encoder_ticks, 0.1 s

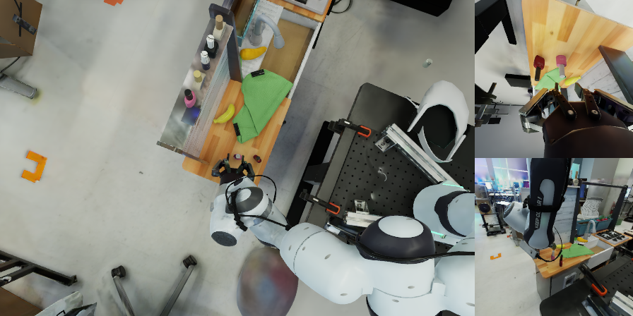R joints 45 64 -26 -95 -29 142 130, 614 113 114, 20 -63 -75, 95 30 0, 42. Camera 584 162 1259, 2 -5 -100, -91 -42 0
2564,2776,1755,965,1718,3664,3524,42

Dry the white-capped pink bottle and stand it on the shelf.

2470,2681,1808,863,1721,3790,3387,42
